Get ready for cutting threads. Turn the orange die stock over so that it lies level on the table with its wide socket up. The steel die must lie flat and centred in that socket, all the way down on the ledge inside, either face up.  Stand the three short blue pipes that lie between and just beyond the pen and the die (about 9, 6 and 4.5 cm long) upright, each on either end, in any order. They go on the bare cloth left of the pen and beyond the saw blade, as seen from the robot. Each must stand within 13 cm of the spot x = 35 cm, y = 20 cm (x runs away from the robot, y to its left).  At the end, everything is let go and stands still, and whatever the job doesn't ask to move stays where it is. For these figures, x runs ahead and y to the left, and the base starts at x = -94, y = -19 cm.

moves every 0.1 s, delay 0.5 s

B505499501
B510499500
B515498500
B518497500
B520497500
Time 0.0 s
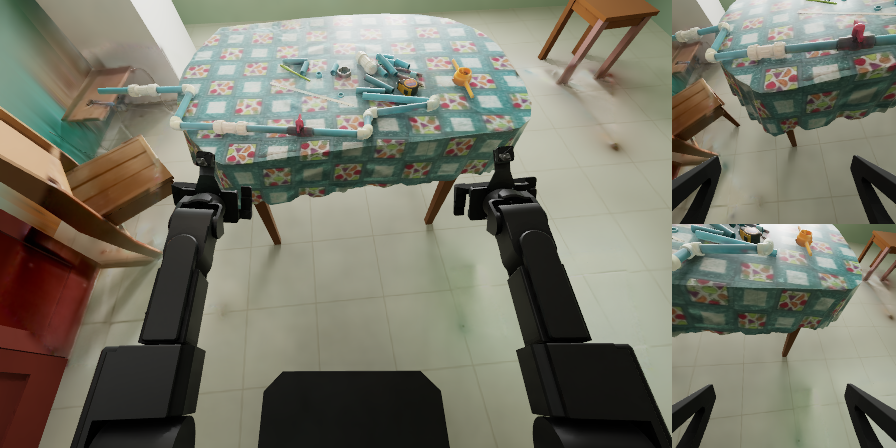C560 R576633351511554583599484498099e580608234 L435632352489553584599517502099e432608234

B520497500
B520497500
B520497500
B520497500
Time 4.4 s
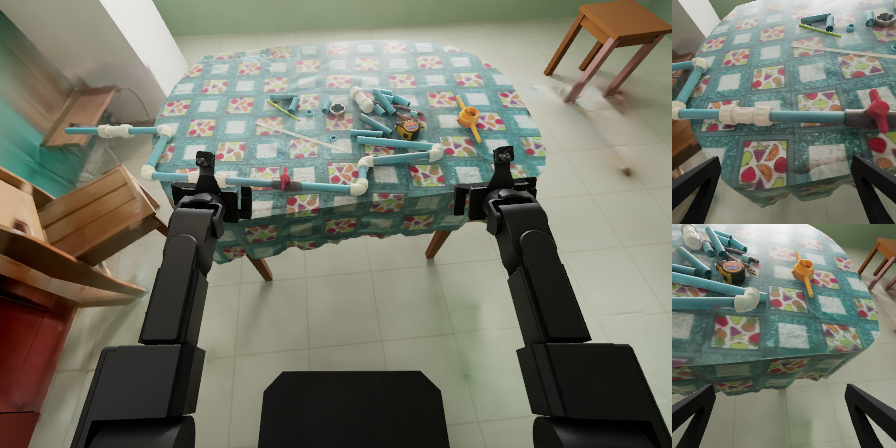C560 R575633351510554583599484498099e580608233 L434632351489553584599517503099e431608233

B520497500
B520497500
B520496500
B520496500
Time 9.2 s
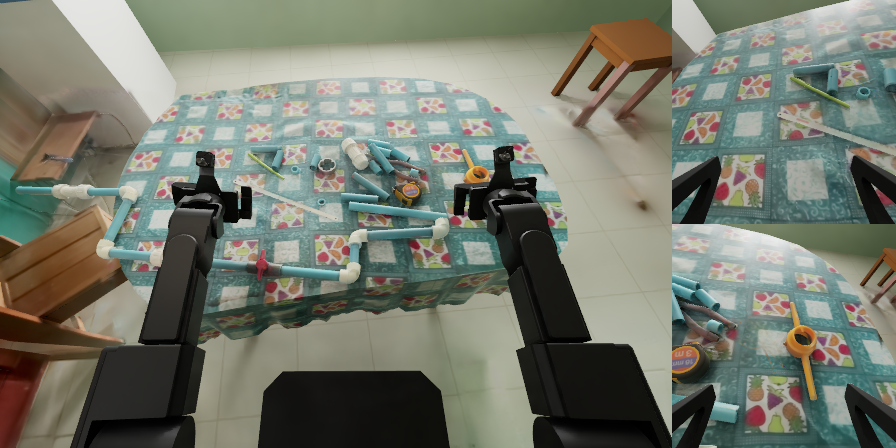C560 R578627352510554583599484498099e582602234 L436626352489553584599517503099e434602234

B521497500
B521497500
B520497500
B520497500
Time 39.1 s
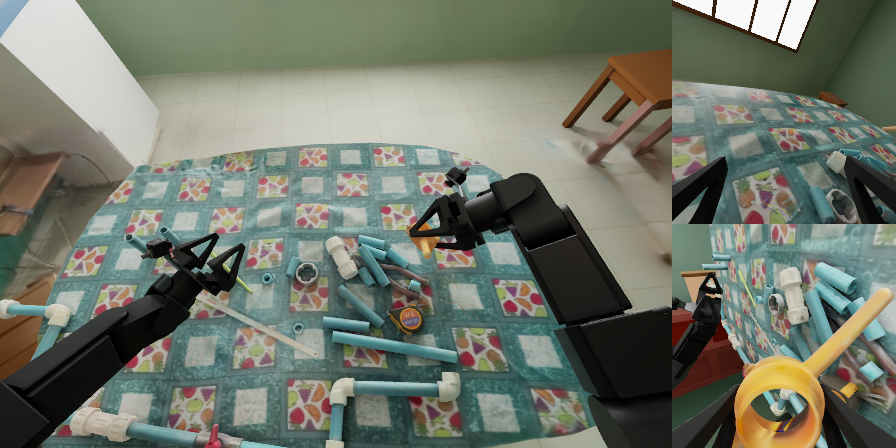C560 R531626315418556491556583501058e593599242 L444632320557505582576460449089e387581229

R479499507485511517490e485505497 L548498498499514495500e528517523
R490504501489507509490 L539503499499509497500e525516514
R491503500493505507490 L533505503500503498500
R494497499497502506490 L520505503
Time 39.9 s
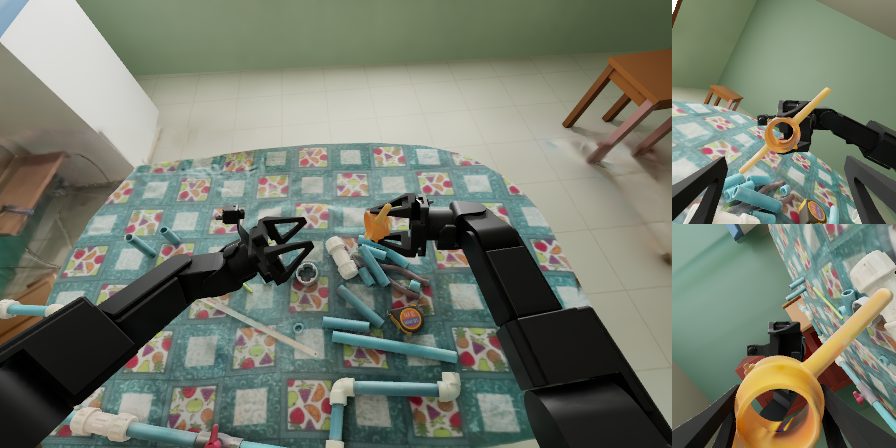C560 R511625322401511508505586449058e578605243 L484618316591481537523448418089e400587250

R506501499 L502504497
R505501500 L502504497
R504500499 L502502498
R502500499 L501501499
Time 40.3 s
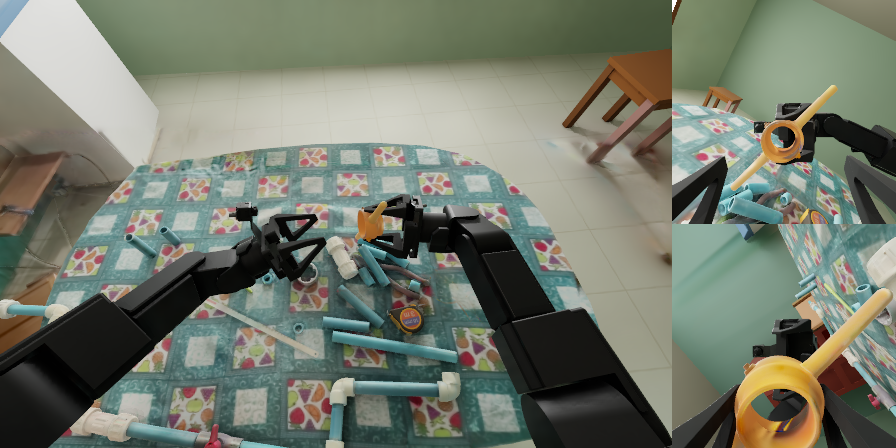C560 R508624322401506511499585447058e577605243 L488618318591481538523449417089e403589251

R500499500
hold
hold
L502500500
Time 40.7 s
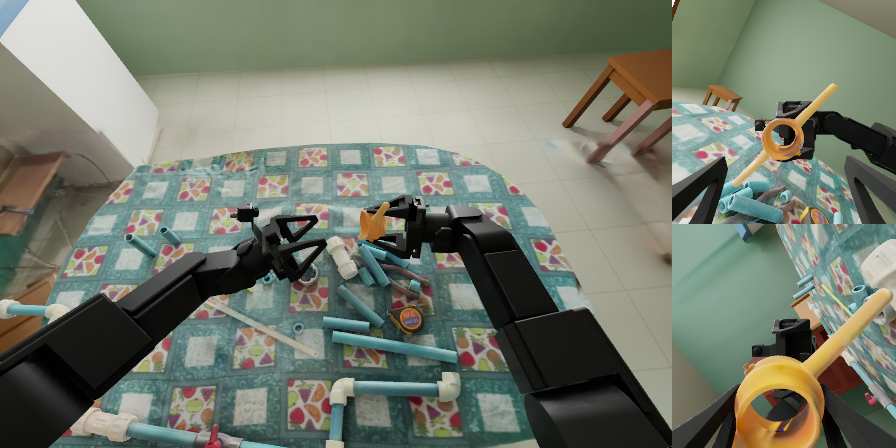C560 R510624322401507511500585447058e578605243 L489619317591481537523449417089e403589252

L504501500
L511502502
L516503503
L523503505
L526504505
L527505506
L527505505
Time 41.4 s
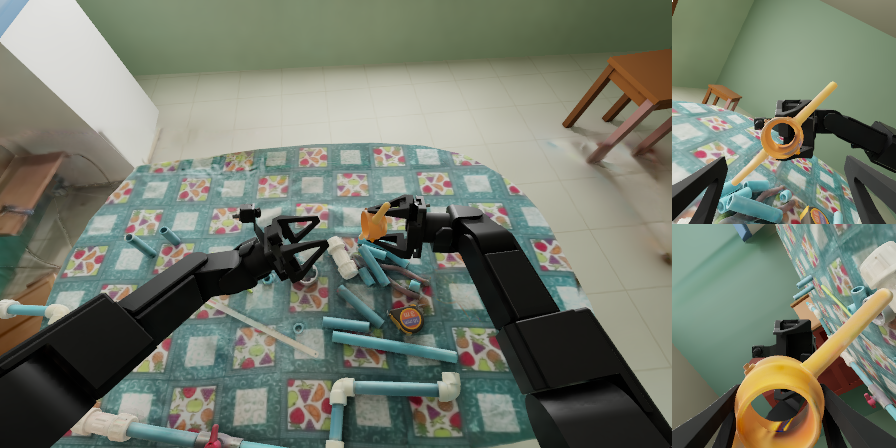C560 R510624322401507511500585447058e578605243 L490620317591482537523449417089e404590252

L523505505
L521504504
L517504504
L516503504
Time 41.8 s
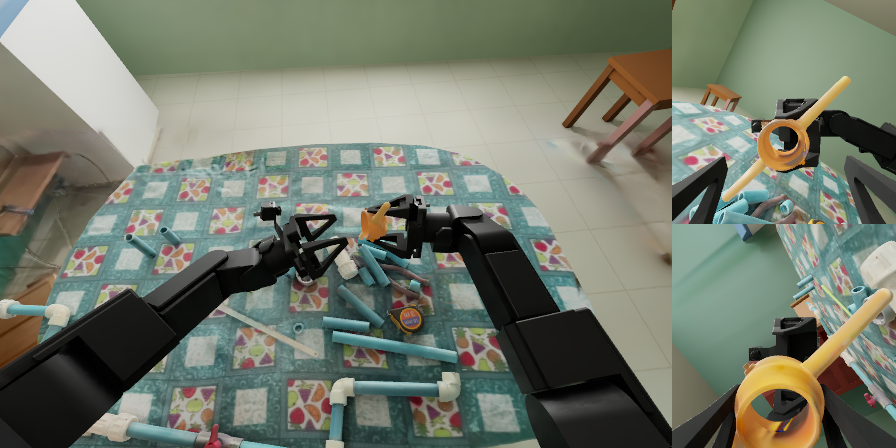C560 R510624322401507511500585447058e578605243 L499621319591482537523449417089e410593255

L512502503
L510502503
L506502502
L504501502
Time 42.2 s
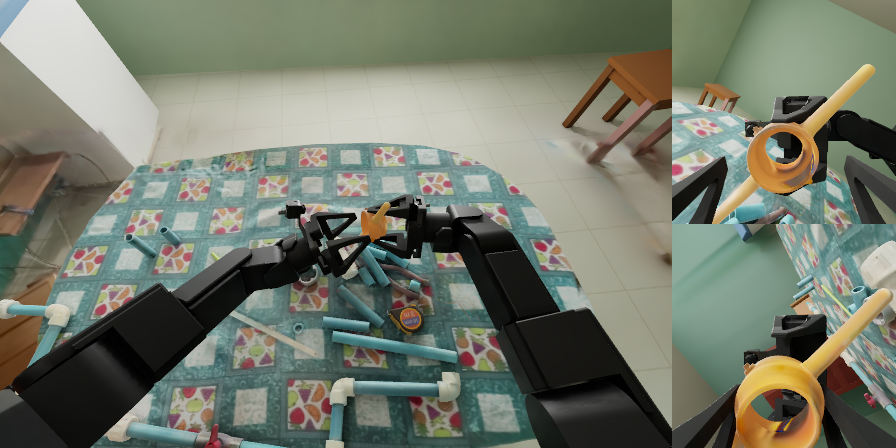C560 R510624322401507511500585447058e578605243 L509623321591482537523449417089e417595258

hold
hold
hold
hold
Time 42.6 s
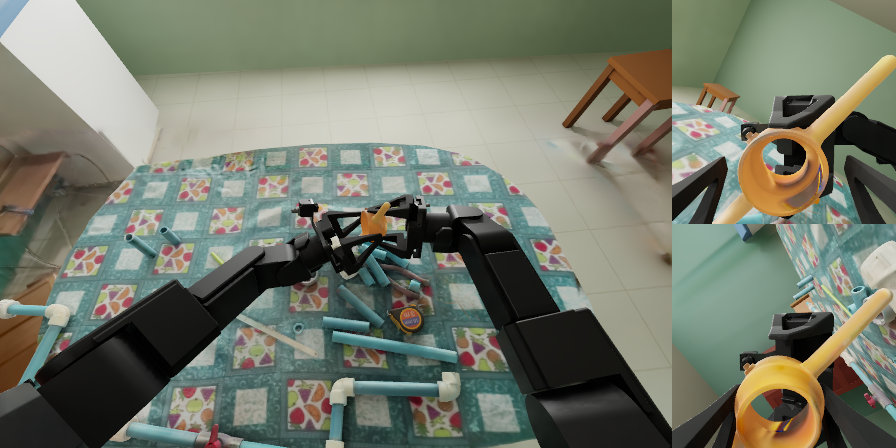C560 R510624322401507511500585447058e578605243 L513624322591482537523449417089e421596259

L500499500500500500460
L499497501500500500460
L499497501500500500460
Re508497504 L499496501500500500460
Re508497504 L499496501500500499460
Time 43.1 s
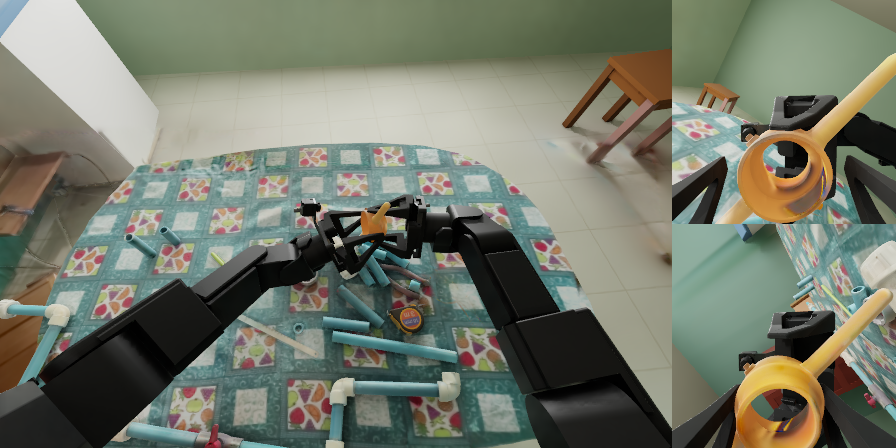C560 R510624322401507511500585447058e578605243 L514624322591482537523449417089e422596260

L498497500500499499460
R499500500500498499531 L498497501
R499499500500499500531 L498497501
R499499501500500500528 L498498500
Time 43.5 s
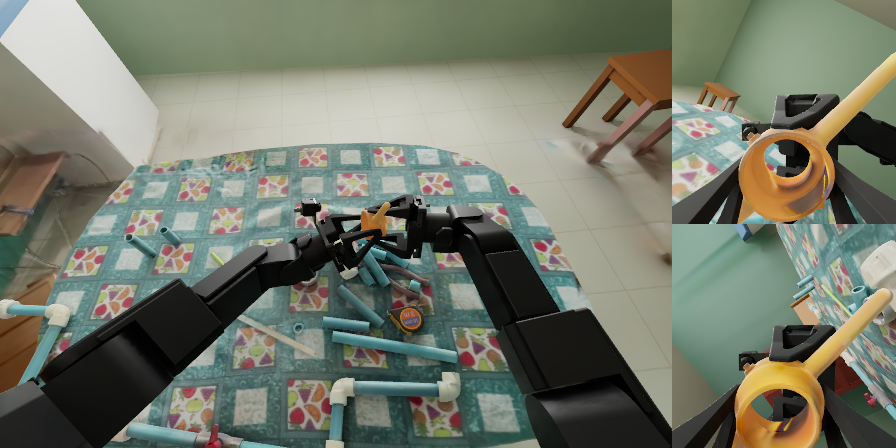C560 R510624322401506511499585447058e579605243 L514624322591483536523449417058e422596260

R502502502499501499508 L498497499
R504502501 L497497500
R506502502 L496496500
R512502503e514495504 L492496499
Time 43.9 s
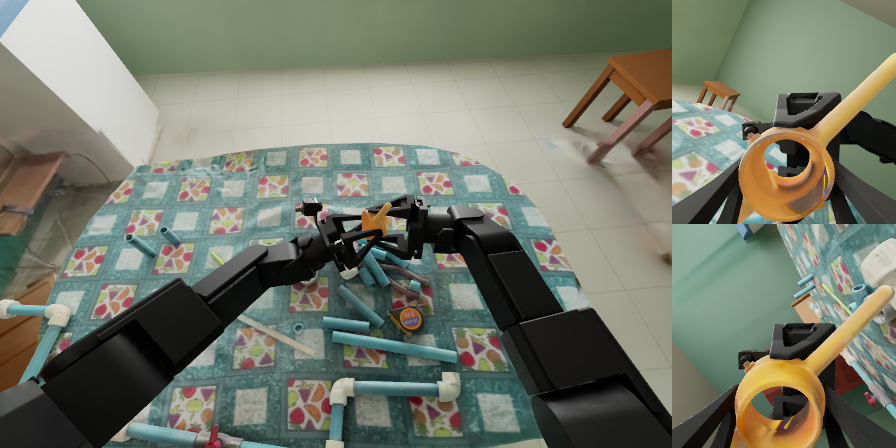C560 R510624321401506510500585448070e580604243 L514624322592484537524449417058e422596260

R517504504e516494503 L488495498500500500490
R533508506499505498500 L478496501498499505490
R542508509498510499500 L473495504497497510490
R557506512498516500500 L468493509496496516490
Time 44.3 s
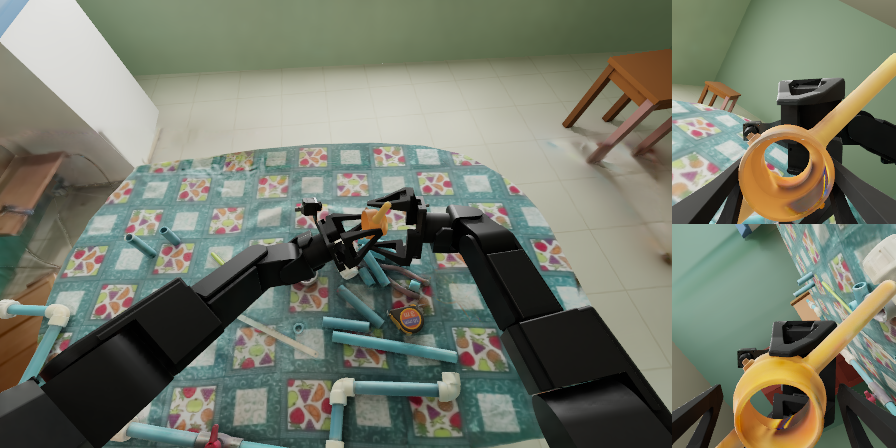C560 R510624321401507510500585447088e582604244 L514624323591483537524448418058e421596260

R567508509498520499500 L468491511494496519490
R565508507498521499500 L467492513494496523490
R558504506498519500500e502503473 L467494515493496524490
R540501504499513501500e494505482 L468500515493496524490
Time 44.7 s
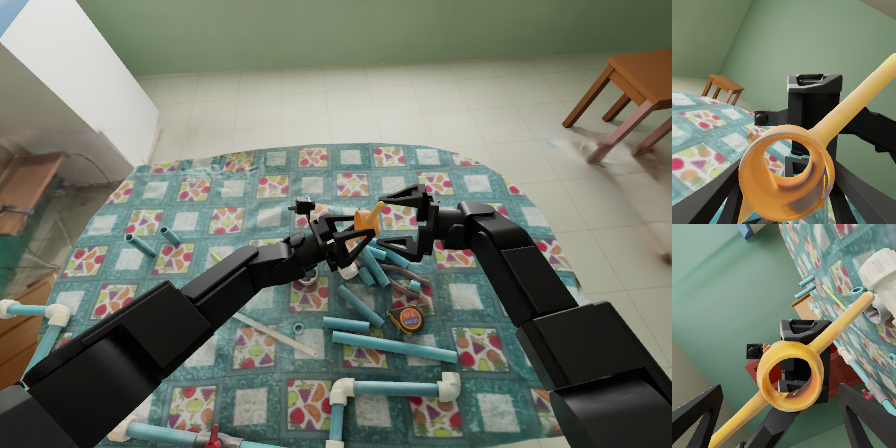C560 R517622324401506512499586449088e586602244 L509625323592490538528447420058e417595258

R526501503500510501500 L468504519494496525490
R506503499499505501500 L468506523494496526490e494490512
R499505496 L468511523494496527490e499491516
R498504496 L468514523493495526490
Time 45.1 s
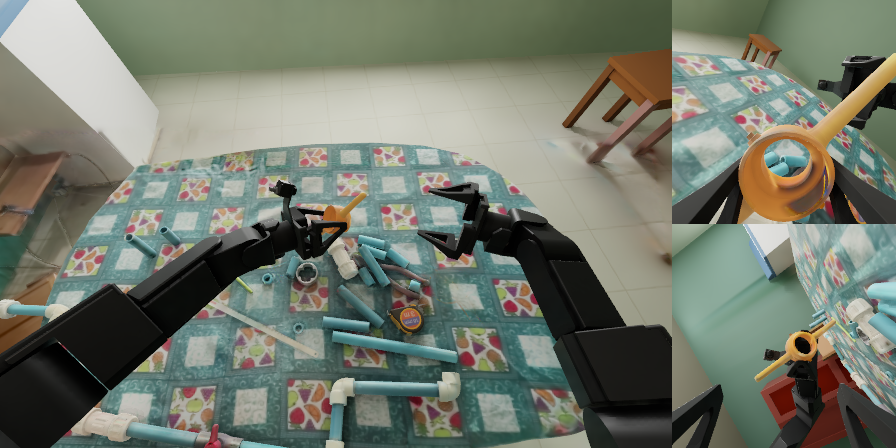C560 R540624329407507536487585450088e592601236 L495630328586528543552449431058e405589255

R498505496 L467514525493496528490
R498505496e489505496 L467518524493495527490
R498504497e490505497 L469523521492494524490
L481525515493497518490
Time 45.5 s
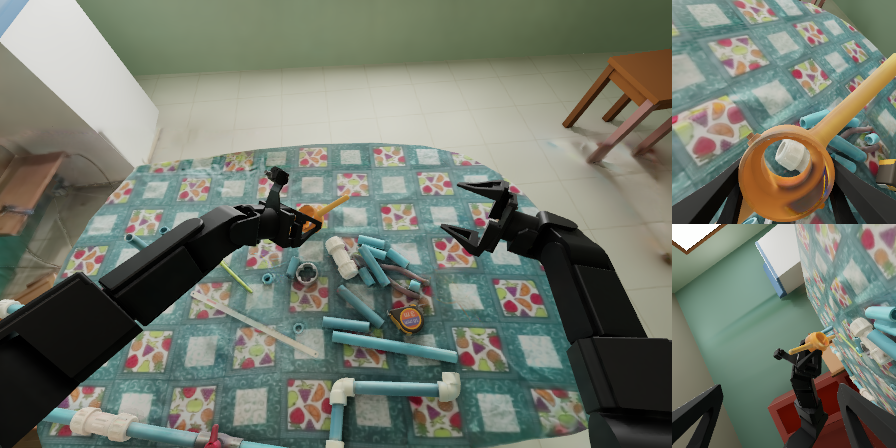C560 R550622331411507545482586452088e592602232 L478640333560569540576466444058e400584258

L487525514496498513490
L491522511499498508490
L494521507499499505490
L497516505
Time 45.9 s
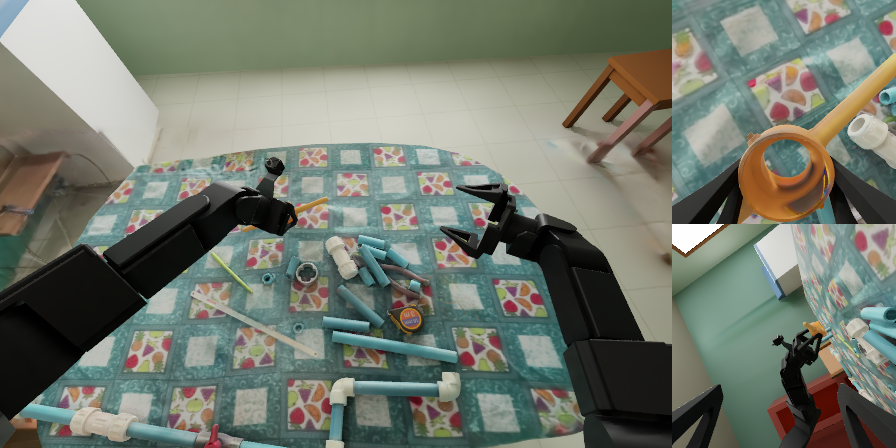C560 R549624330412507546482585451088e590602232 L464646340531589534587488452058e402581265

L498511506e509505502
L499505507e506504501
L499502506
L499502502
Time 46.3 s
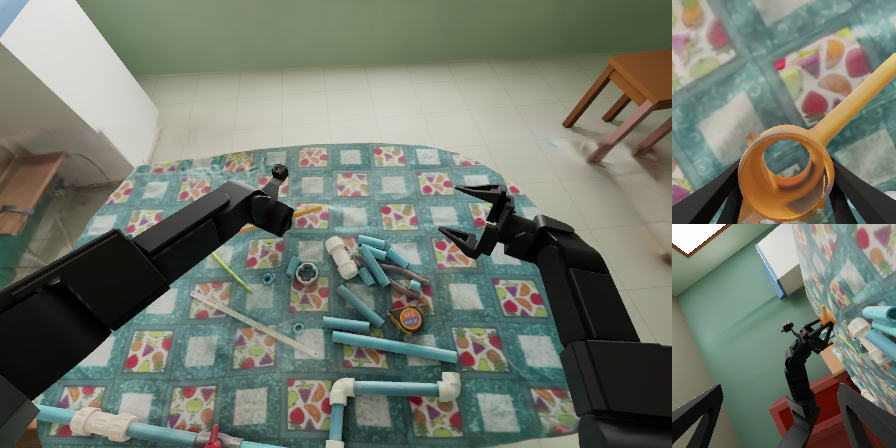C560 R549624330412507547481585451088e589603232 L460655342518594530589498455058e407581271

L499502502
L499501502
L499501502
L500501502
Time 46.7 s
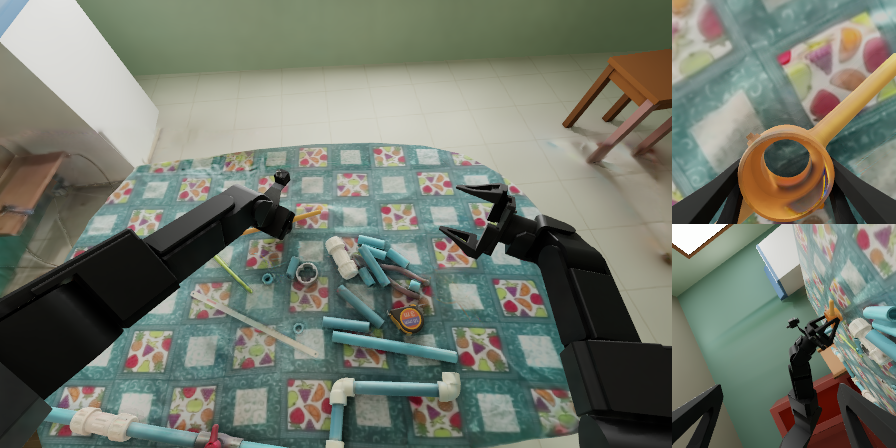C560 R549623330412507547481585451088e589603231 L460659343516594529589499454058e410583271

L500501502
hold
hold
hold
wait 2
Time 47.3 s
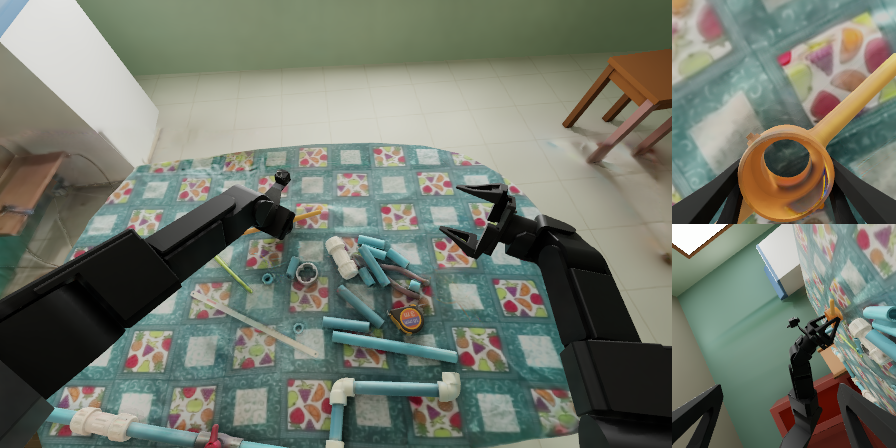C560 R549623330412507547481585451088e589603231 L460660343516594529589499454058e410583271

L500502500
L500504500
L500504500500500500523
L500502500500500500523
L500501499500500500521
L500502498500500500505
L500501498
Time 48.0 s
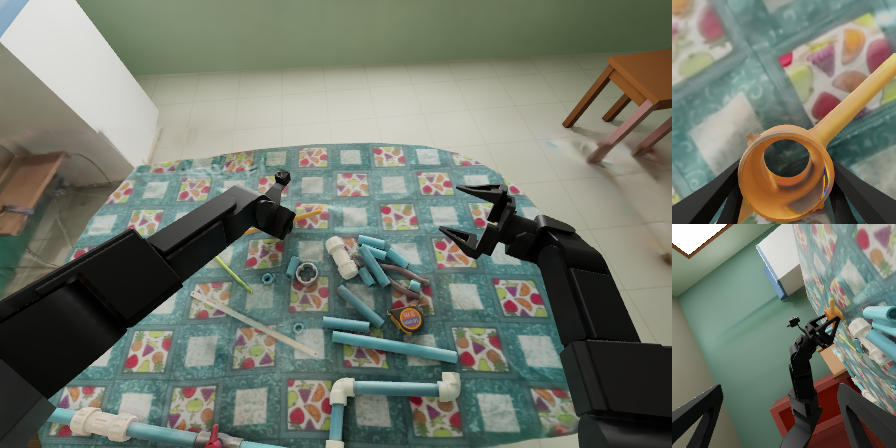C560 R549623330412507547481585451088e589603231 L460660344515594529589500454058e410583271

L500499498
L500492499
L499486499
L502475498501502500500
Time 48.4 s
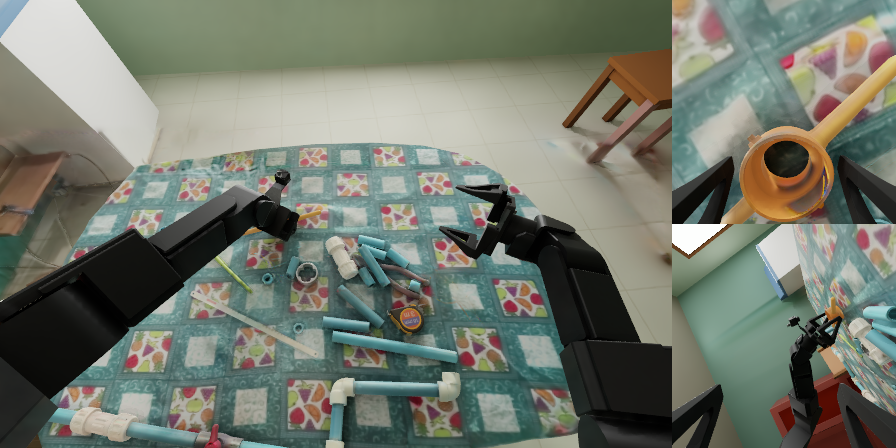C560 R549623330412507547481585451088e589603231 L460661344516594530589500455079e411583272

L502470497501504500500
L501472491500511502495
L505474486499517504495
L511481480498524506493
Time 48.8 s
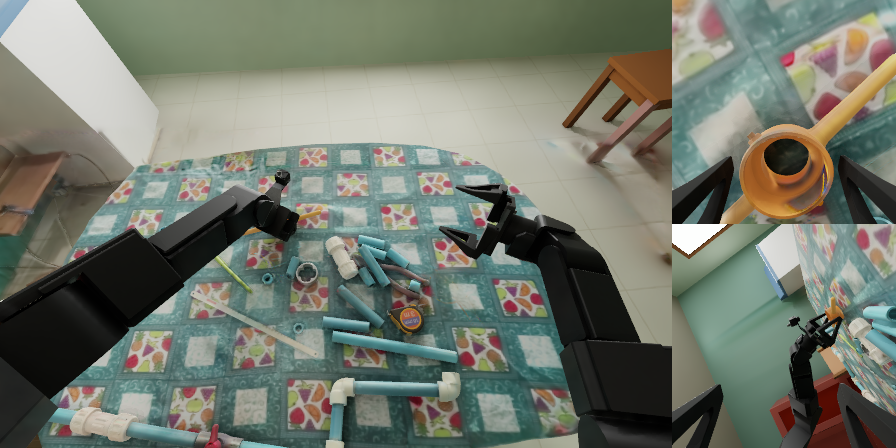C560 R549623330412507547481585451088e589603231 L460660344515594529589500455079e410583271

L515489473497530508500
L515496468496532510500
L514498467496533510500
L514498468496533509500
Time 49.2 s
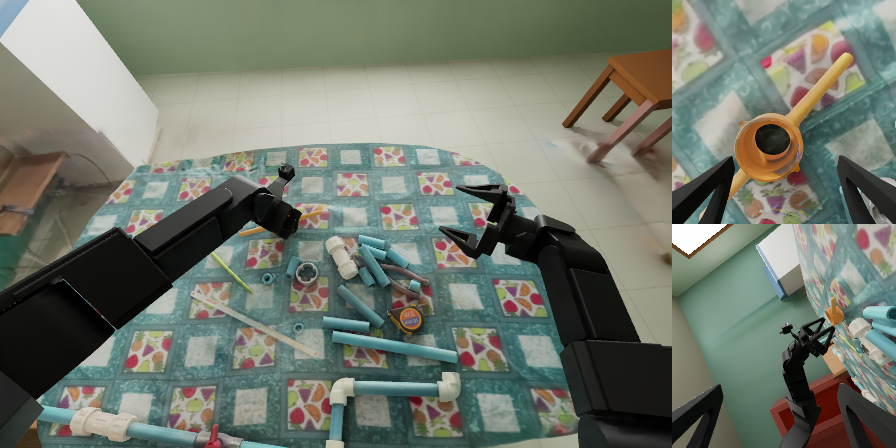C560 R549623330412507547481585451088e589603231 L463651340516595525584500446076e407581271

L513499469496533509500e506494512
L514503472497529508500e510498511
L516507474496525506500
L517509479497520505500
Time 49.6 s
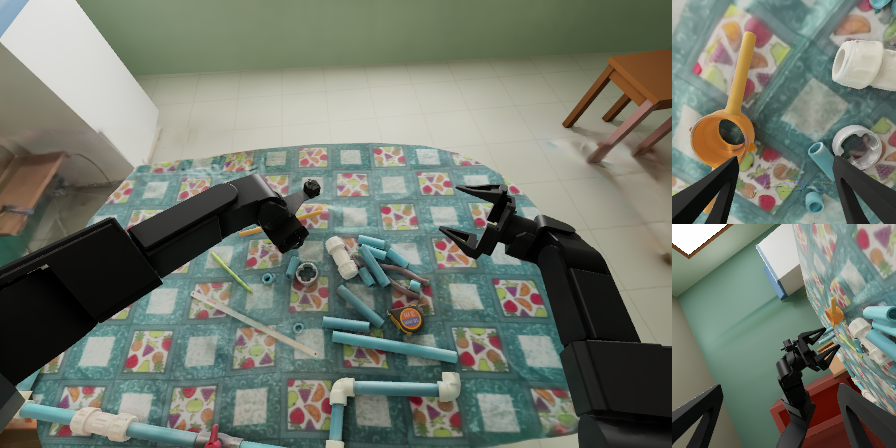C560 R549623330412507547481585451088e589603231 L470648329514598513554503416071e405576275

L511510488499513503500
L502510494499507502500
L497510499
L496506502
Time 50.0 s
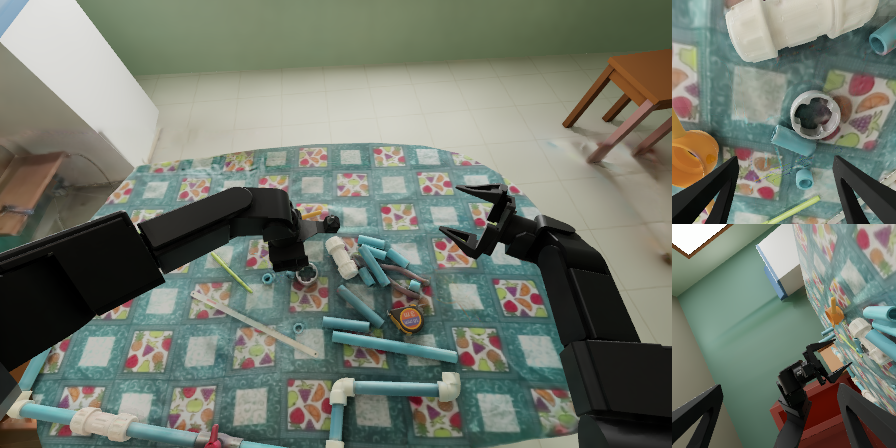C560 R549623330412507547481585451088e589603231 L474651315504600501509501400071e408574280

L498503501
L498502500
L498501500
L498501500
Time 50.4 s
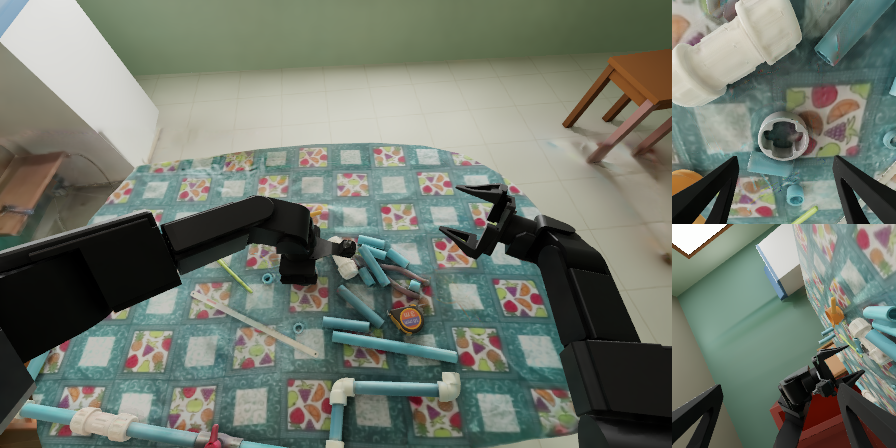C560 R549623330412507547481585451088e589603231 L478653311502600500497500400071e412575282

L498501500
L498501501
hold
hold
hold
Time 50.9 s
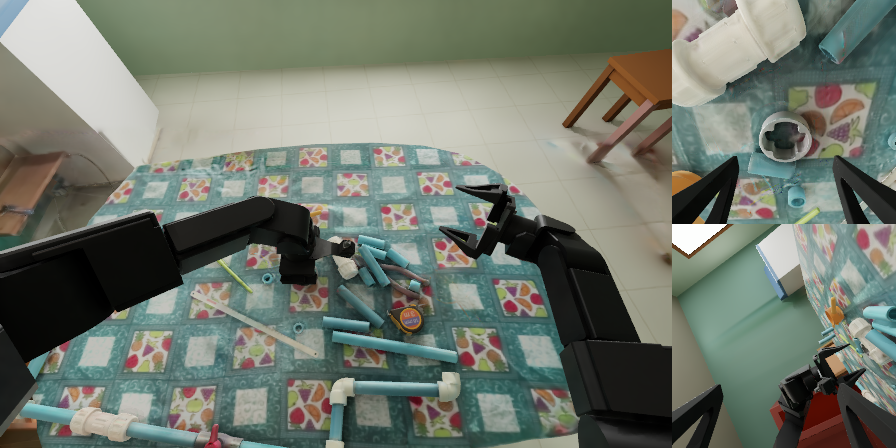C560 R549623330412507547481585451088e589603231 L478654312502600500497500400071e412575282

hold
L500501500
L500502500
L500506499
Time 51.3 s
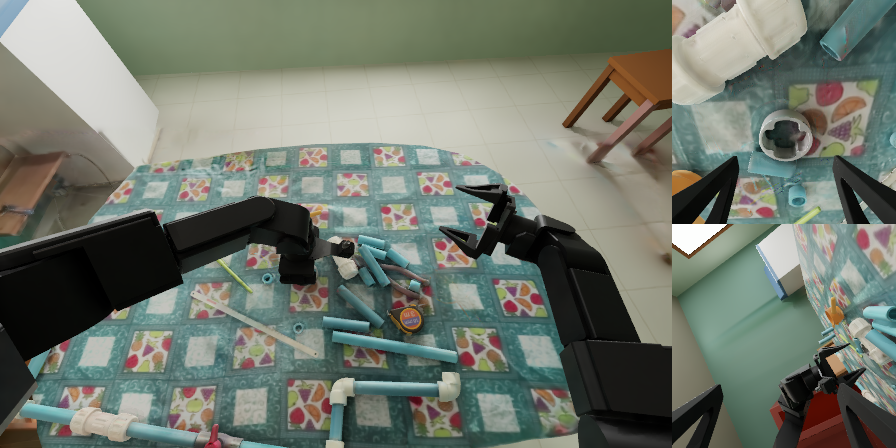C560 R549623330412507547481585451088e589603231 L477654312501600500497500400071e412575282

L501509499
L500513498
L500516497
L499516496
L499514495
L499512493
L499510492
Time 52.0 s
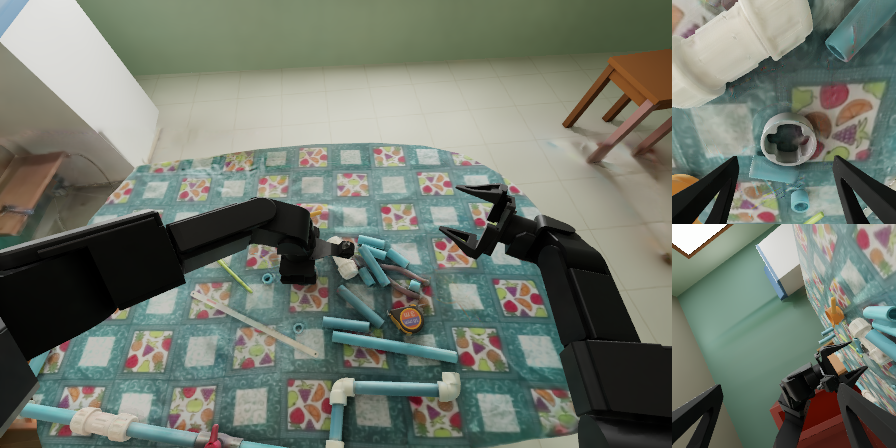C560 R549623330412507547481585451088e589603231 L478656313501600501496501400071e413575283

L500508491
L500507491
L501506491
L500506491
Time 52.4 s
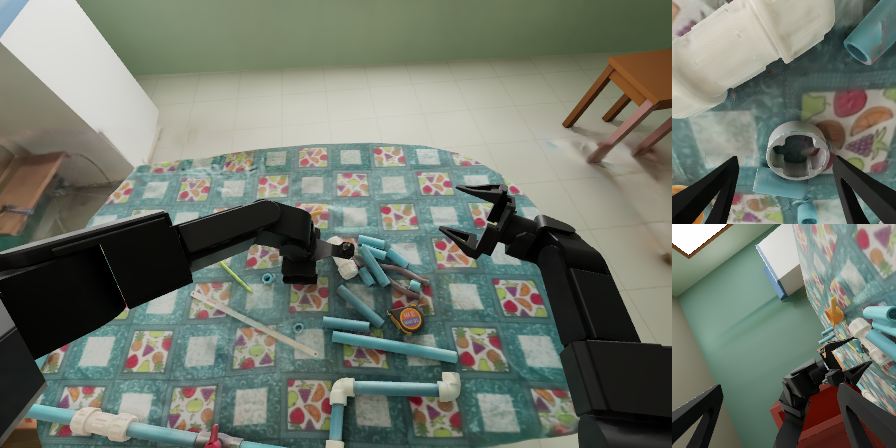C560 R549623330412507547481585451088e589603231 L478660314501600502497502400071e415576283

L500504493
L500502497
hold
hold
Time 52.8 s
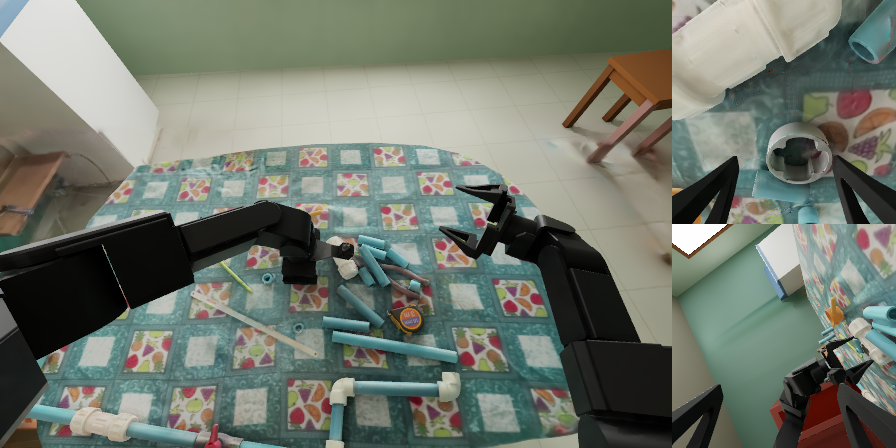C560 R549623330412507547481585451088e589603231 L477661314501600502497502400071e415576283

L500500499500500500460
L500500499500500500460
L500499500500500500460
L500499500500500500460
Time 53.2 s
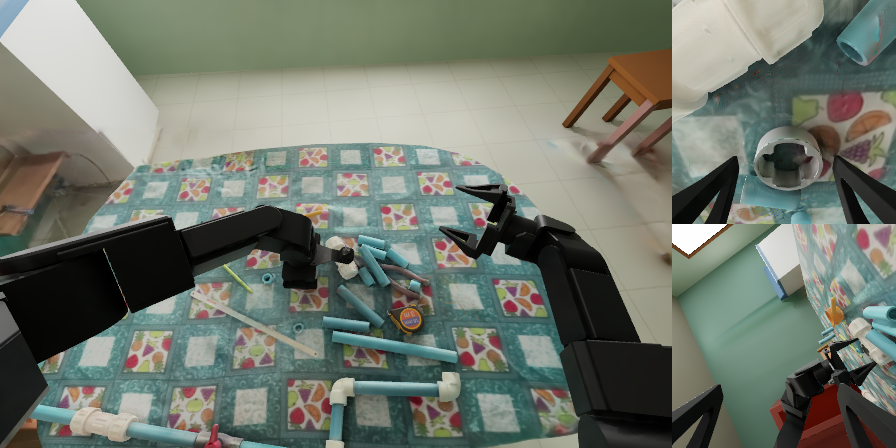C560 R549623330412507547481585451088e589603231 L477662312501600500497500400071e416577283

L501499500500500500460
L501498500500500500460
L502493500
L503489500
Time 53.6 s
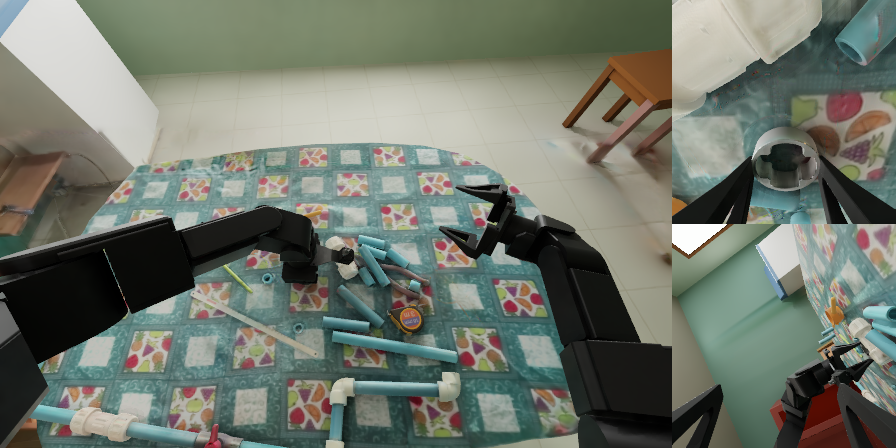C560 R549623330412507547481585451088e589603231 L477662312501600500497500400047e416577283

L504479503500498498490
L503470507501497497490
L499459519503491494490
L488454529504486493490
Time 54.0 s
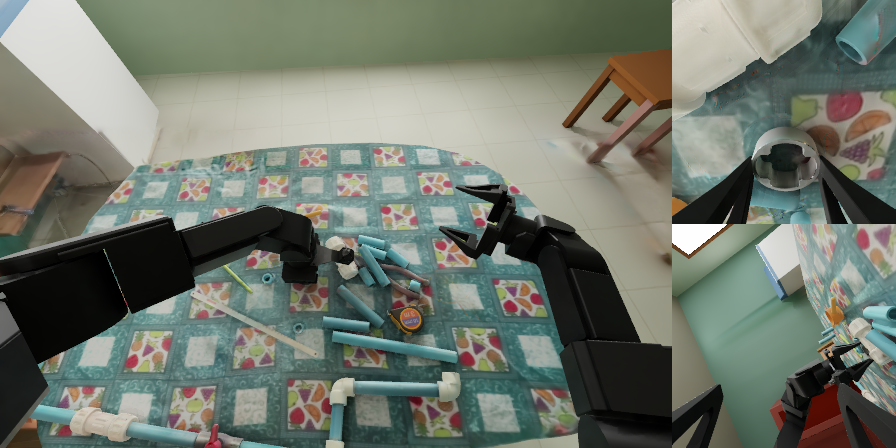C560 R549623330412507547481585451088e589603231 L477662312500600500497500400047e416577283

L478456544506480492490
L477461550507476490490
L473476553507472489490
L470488554506471489490
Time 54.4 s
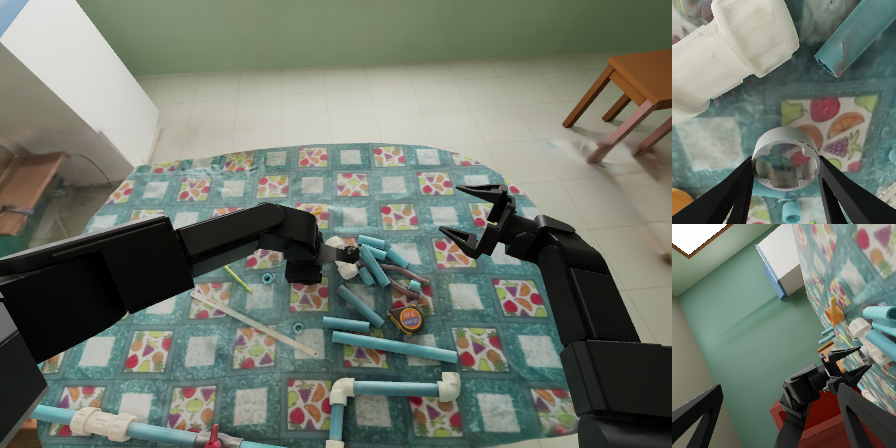C560 R549623330412507547481585451088e589603231 L480656310501600498499498400047e414576282

L468500549504471491490
L465507545503472493490
L475512529501480494490
L482514518500485496490
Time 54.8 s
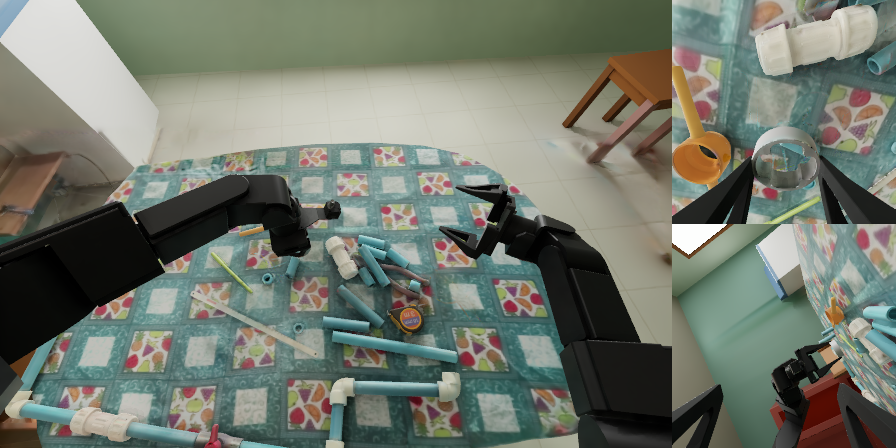C560 R549623330412507547481585451088e589603231 L474644324513599505528501404047e406573280

L492513507499492497490
L501510501499496498490
L503506500e505507497
L502503500
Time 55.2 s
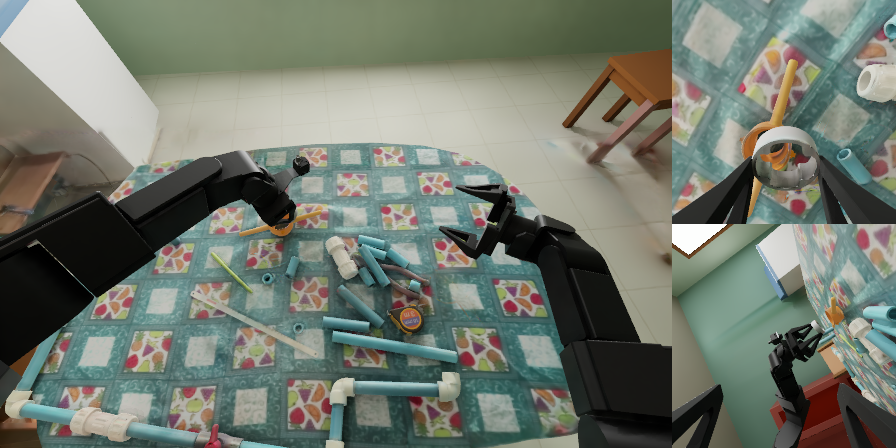C560 R549623330412507547481585451088e589603231 L463644343521596519562502422047e404573278

L500500503
L498498505
L498497505
L499496505
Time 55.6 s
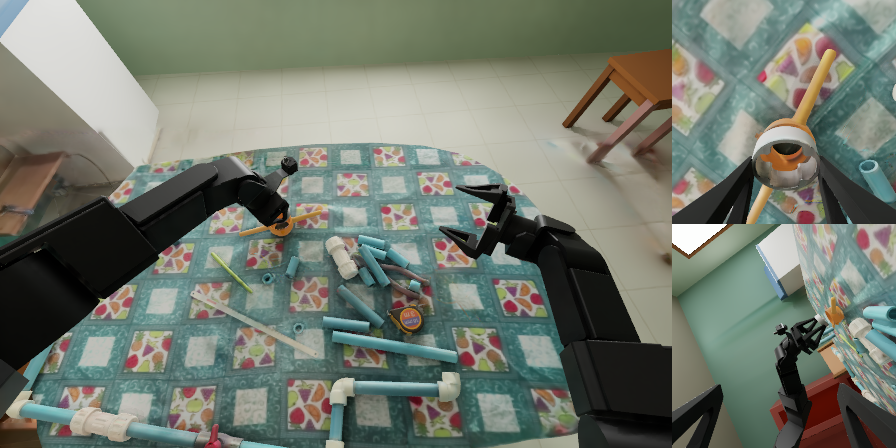C560 R549623330412507547481585451088e589603231 L461649344522596520568500426047e405574277

L499496505
L500497504
L500498503
L500498502
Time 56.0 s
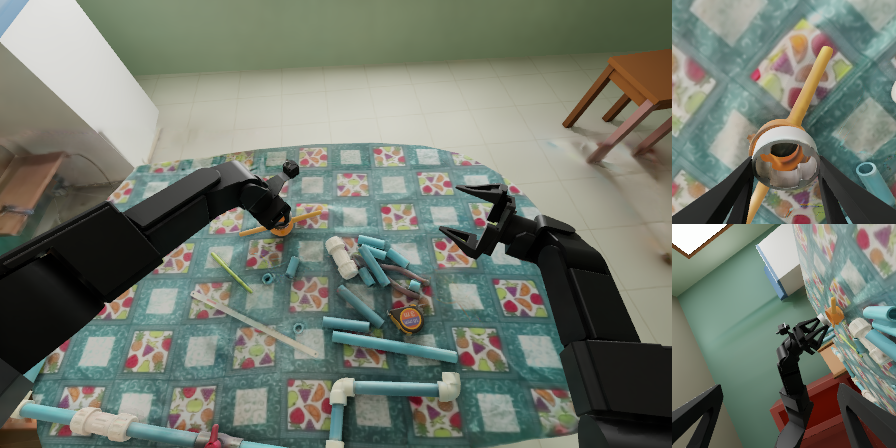C560 R549623330412507547481585451088e589603231 L461650343522596519568500427047e406575277

L499499502
hold
hold
hold
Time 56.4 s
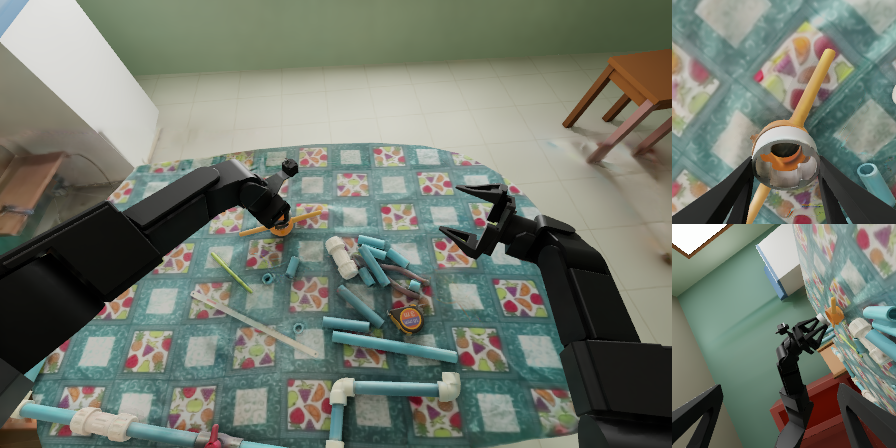C560 R549623330412507547481585451088e589603231 L461650344522596520568500427047e406575277

hold
L500500500
L500501500
L499504500
L498506499
L497508497
L496508495
L496507494
L495506492
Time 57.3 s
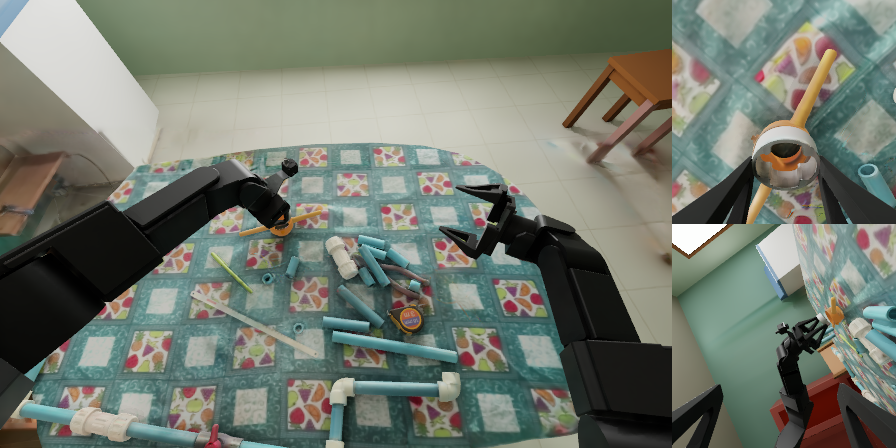C560 R549623330412507547481585451088e589603231 L461650344522595520569500427047e406576277

L494507491498501502490
L493507491497501503490
L495507493496500505490
L495507495494500507490
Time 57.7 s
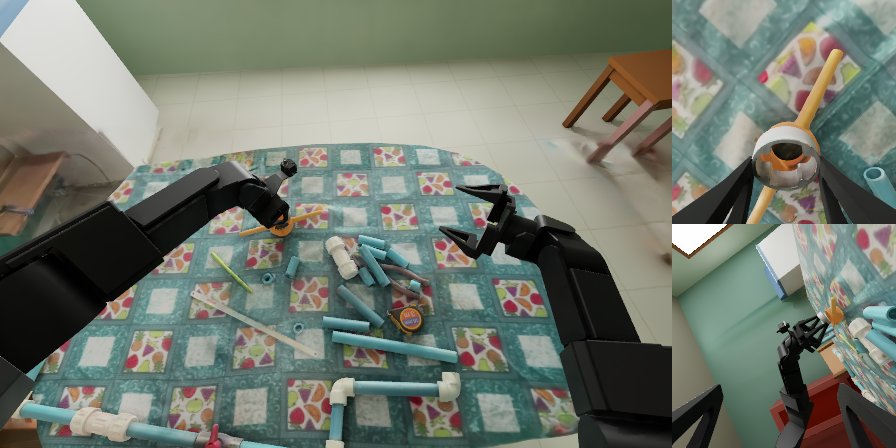C560 R549623330412507547481585451088e589603231 L461651345522595521569500427047e406576277

L499507496494501507490
L501504501494501506490
L501502502495501506490
L501502502495500506490
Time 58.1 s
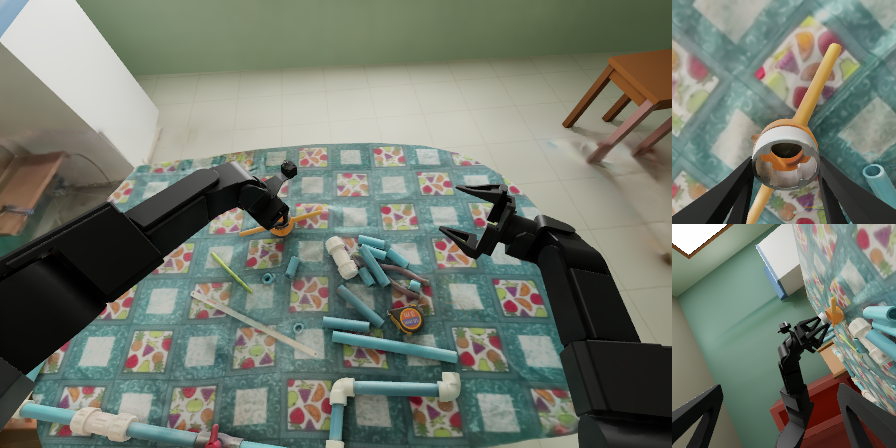C560 R549623330412507547481585451088e589603231 L460652344521596519569500427047e407576277

L502502501495500505490
L502502501495500505490
L501501501496500504490
L502500501498500502490
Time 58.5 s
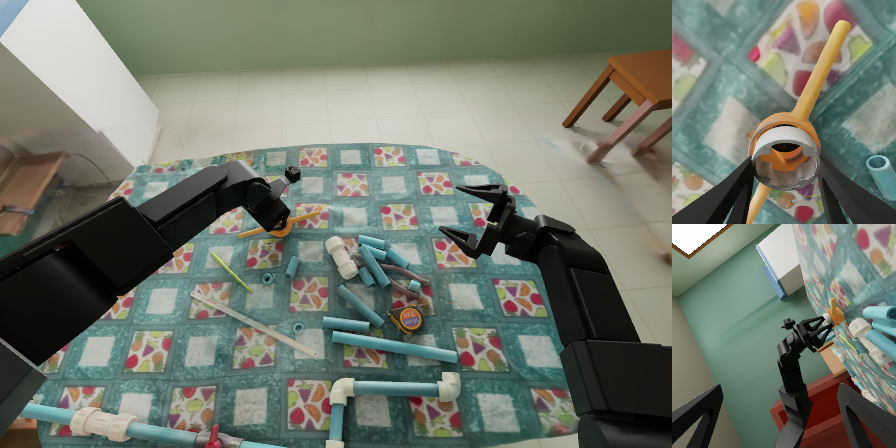C560 R549623330412507547481585451088e589603231 L459654342512599511568500427047e410576279

hold
hold
hold
hold
